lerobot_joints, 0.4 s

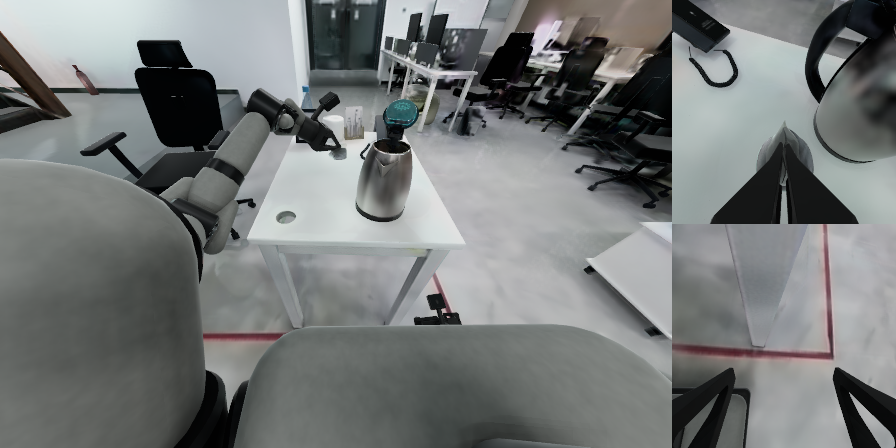R joints 55 27 10 -131 1 30 0, 311 -279 -287, 67 -13 -73, 4 -98 21, 89. L joints -43 23 -16 -93 11 47 -63, 661 44 158, 32 -75 -57, -92 -39 0, 2. Torso joints 459. Base. Camera 65 57 418, 71 -2 -71, -1 -100 1
{"right_j1.pos": 54.5, "right_j2.pos": 26.8, "right_j3.pos": 10.5, "right_j4.pos": -130.7, "right_j5.pos": 0.8, "right_j6.pos": 30.1, "right_j7.pos": -0.3, "right_grip.pos": 99, "left_j1.pos": -43.4, "left_j2.pos": 23.0, "left_j3.pos": -16.1, "left_j4.pos": -93.1, "left_j5.pos": 10.7, "left_j6.pos": 47.5, "left_j7.pos": -62.9, "left_grip.pos": 2, "t1.pos": 459.3, "forward.pos": 0.0, "left.pos": 0.0, "turn_left.pos": 0.0}

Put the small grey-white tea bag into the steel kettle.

{"right_j1.pos": 54.5, "right_j2.pos": 26.8, "right_j3.pos": 10.5, "right_j4.pos": -130.7, "right_j5.pos": 0.8, "right_j6.pos": 30.1, "right_j7.pos": -0.3, "right_grip.pos": 99, "left_j1.pos": -42.6, "left_j2.pos": 19.3, "left_j3.pos": -12.5, "left_j4.pos": -111.5, "left_j5.pos": 17.8, "left_j6.pos": 66.2, "left_j7.pos": -50.3, "left_grip.pos": 0, "t1.pos": 459.3, "forward.pos": 0.0, "left.pos": 0.0, "turn_left.pos": 0.0}
